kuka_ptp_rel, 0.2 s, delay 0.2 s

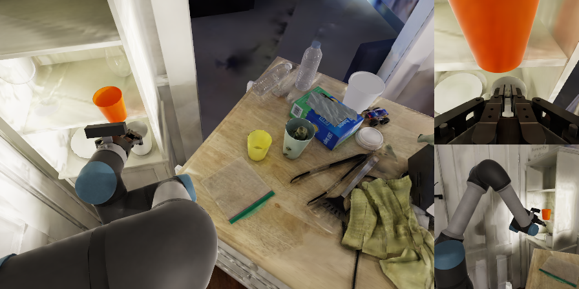R joints -179 -59 113 -202 -101 7, 704 102 139, 84 -18 -52, -21 -98 0, 8. Camera 149 -4 793, 54 -17 -82, -32 -95 -1

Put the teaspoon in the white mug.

PTP_REL {A1 -0.15, A2 1.66, A3 -1.27, A4 1.38, A5 0.27, A6 0.18}
GRIP(0.5)
